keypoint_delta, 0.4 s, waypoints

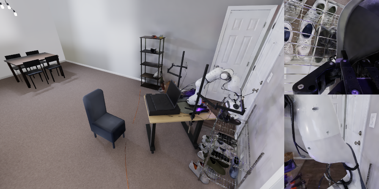R 1175 1264 1397, 14 93 34, 24 -37 90, 13. Camera 1211, 0 52 85, 100 0 0

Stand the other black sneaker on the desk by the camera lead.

R485370524496498505484509485
